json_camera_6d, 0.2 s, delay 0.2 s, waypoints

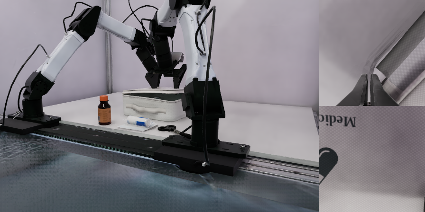R 27 -68 1020, 21 80 57, 88 9 -46, 85. L -8 -80 1210, 55 80 22, 10 20 -97, 0. Camera 237, 0 -98 -19
{"right": {"position": [0.027, -0.068, 1.020], "rotation": [0.417, -0.599, 0.684, 0.885, 0.094, -0.457], "gripper": 0.085}, "left": {"position": [-0.008, -0.080, 1.210], "rotation": [0.828, -0.560, -0.025, 0.104, 0.197, -0.975], "gripper": 0.000}}

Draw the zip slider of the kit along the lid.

{"right": {"position": [0.027, -0.052, 1.018], "rotation": [0.423, -0.562, 0.711, 0.882, 0.077, -0.464], "gripper": 0.086}, "left": {"position": [-0.038, -0.081, 1.215], "rotation": [0.758, -0.605, 0.244, 0.423, 0.172, -0.889], "gripper": 0.000}}
